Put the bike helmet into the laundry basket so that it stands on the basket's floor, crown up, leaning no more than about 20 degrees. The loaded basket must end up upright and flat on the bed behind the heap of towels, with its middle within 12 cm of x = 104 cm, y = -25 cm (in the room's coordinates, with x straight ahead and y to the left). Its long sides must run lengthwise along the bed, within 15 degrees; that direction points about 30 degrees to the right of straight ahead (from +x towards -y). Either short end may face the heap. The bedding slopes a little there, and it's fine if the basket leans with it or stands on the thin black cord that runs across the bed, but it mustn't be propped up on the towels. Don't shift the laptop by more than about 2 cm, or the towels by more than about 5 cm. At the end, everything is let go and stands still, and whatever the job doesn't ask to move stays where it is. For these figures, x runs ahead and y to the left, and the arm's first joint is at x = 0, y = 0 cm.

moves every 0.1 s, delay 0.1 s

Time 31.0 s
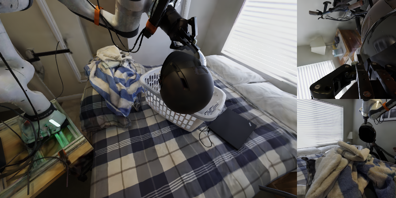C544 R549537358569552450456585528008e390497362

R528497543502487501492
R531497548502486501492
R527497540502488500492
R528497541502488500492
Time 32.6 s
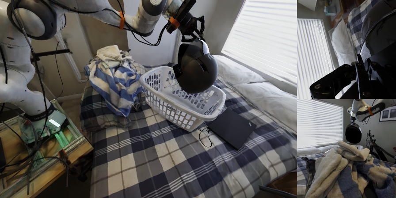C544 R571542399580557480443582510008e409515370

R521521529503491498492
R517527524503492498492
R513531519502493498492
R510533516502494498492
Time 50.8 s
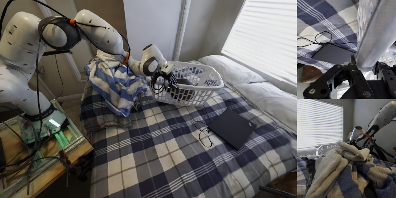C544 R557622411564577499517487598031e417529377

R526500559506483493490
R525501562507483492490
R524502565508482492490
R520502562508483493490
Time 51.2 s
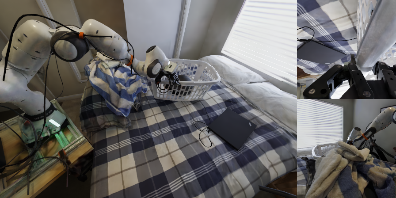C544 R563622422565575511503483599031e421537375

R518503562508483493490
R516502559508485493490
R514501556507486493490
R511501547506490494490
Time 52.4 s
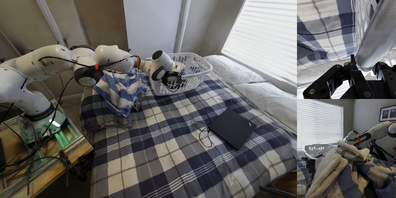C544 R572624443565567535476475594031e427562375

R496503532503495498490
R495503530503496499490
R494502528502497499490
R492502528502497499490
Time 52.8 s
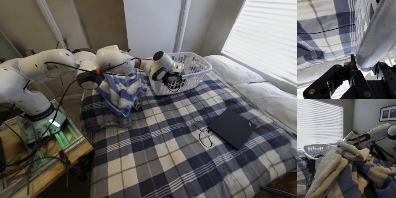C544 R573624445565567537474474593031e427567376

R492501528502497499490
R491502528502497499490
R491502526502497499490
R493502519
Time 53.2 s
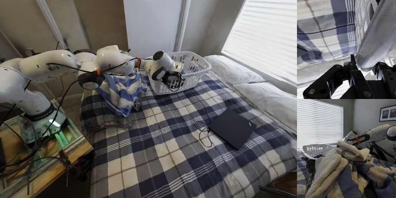C544 R572624448565566538473473592032e427568378

R497500508
R502499499
R504498493
R504498493
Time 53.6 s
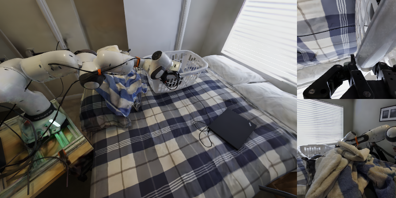C544 R570625454564566540471472591031e426570380

R504497493
R504497493
R504497493
R503498494
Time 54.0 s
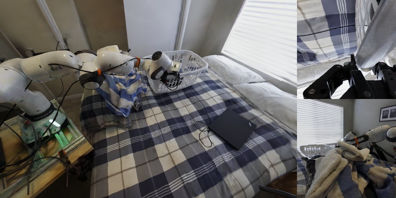C544 R571625453564565541471472591031e426570380

R502498496
R501499498
hold
hold
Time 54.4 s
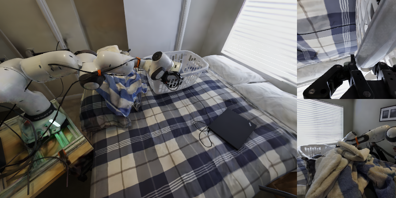C544 R571625452565565540471472592031e426570379

R499499500500501501539
R499499500500501501539
R499499500500501501539
R497503502499500502532
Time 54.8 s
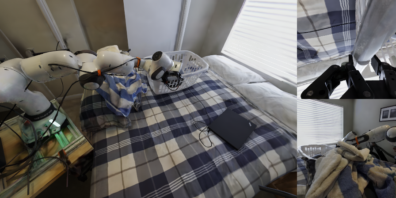C544 R573623451566564540471472592043e426570379

R494509505499499502523
R493513503498499503514
R494513500498500503505
R496512498
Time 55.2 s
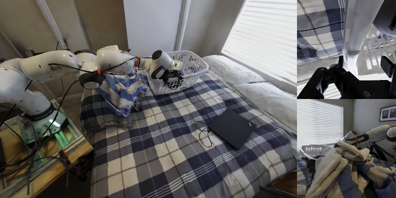C544 R572622452565564541471472591071e426569380

R498508497
R500504496
R501501496
R501500497
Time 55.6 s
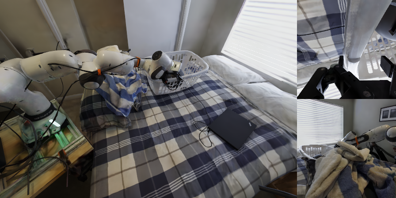C544 R571624452564565540472472592071e426569380

hold
hold
R494484496
R487469492
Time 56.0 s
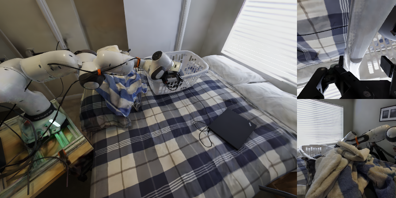C544 R571625452564566539472473592071e426568379

R481455488
R475448484
R470447482
R467449482
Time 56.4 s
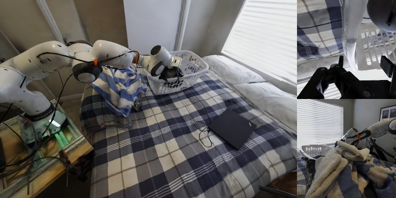C544 R569613449566564539472472592071e426555375

R471466487
R476482493
R482494499
R488499503
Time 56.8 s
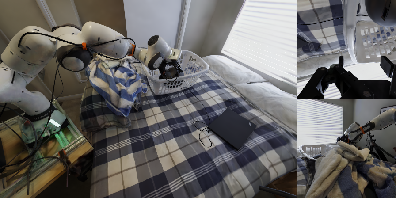C544 R564602445565566538473473592071e424539370

R493499505
R495496506502498498500
R497495505
R498495503
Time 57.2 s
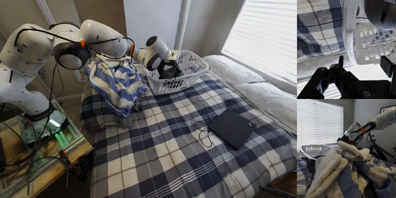C544 R562603445564566539472473592071e423537369

R499496502
R500497502
R500498502
hold
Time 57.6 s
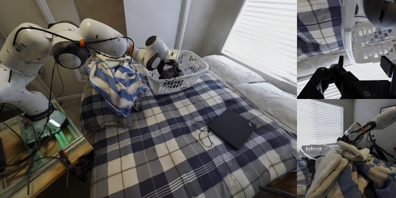C544 R562602445565565539472473592071e423536369

hold
hold
hold
hold
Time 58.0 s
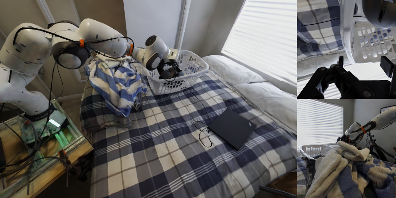C544 R561601446565565540471472592071e423536369

hold
R501502500
R501502500
hold
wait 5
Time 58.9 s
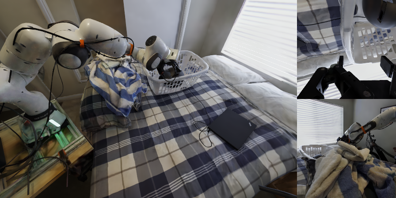C544 R561602446564565540471472592071e423536369

hold
hold
hold
R501499501
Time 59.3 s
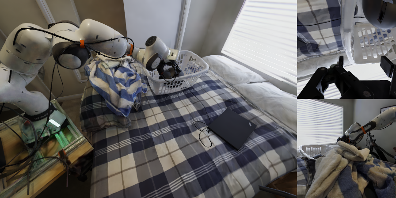C544 R561602446564565540471472592071e423536369

hold
hold
hold
hold
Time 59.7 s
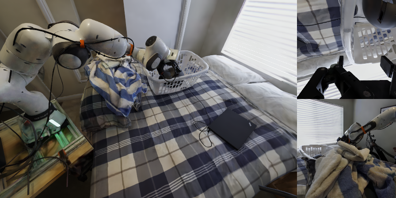C544 R561602446564565540471472592071e423536369

done
